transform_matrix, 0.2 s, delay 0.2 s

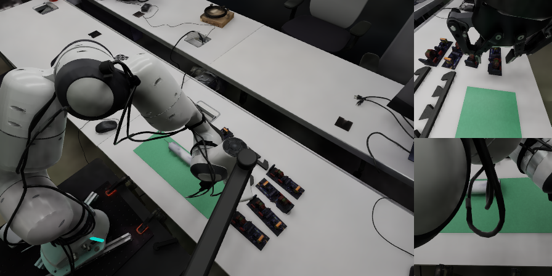R 445 -312 103, -1 -16 -99, -99 -14 3, 70. Camera 145 -435 977, 41 39 -82, 69 -73 0
matrix: 0.148 -0.989 -0.006 0.445 -0.976 -0.145 -0.163 -0.312 0.160 0.030 -0.987 0.103; gripper: 0.070

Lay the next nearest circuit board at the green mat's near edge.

matrix: 0.045 -0.999 -0.001 0.430 -0.978 -0.044 -0.202 -0.337 0.201 0.010 -0.979 0.100
